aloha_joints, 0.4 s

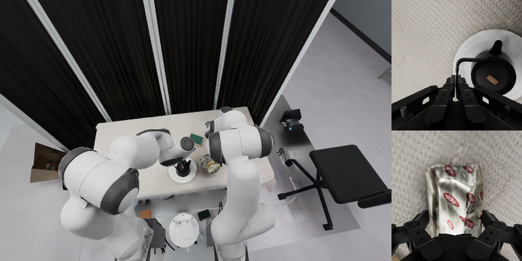R joints 15 28 -16 -125 7 147 2, 537 -273 27, -8 -7 -99, -78 -61 11, 85. L joints -45 3 13 -150 37 150 -68, 386 44 103, 21 23 -95, -63 -71 -31, 4. Camera -81 -47 1133, 55 -3 -84, -2 -100 2
[-0.787, 0.047, 0.225, -2.613, 0.642, 2.622, -1.193, 0.05, 0.263, 0.496, -0.278, -2.180, 0.122, 2.572, 0.029, 1.00]

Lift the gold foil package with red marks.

[-0.785, 0.054, 0.225, -2.611, 0.642, 2.624, -1.193, 0.00, 0.263, 0.500, -0.278, -2.178, 0.122, 2.573, 0.029, 1.00]
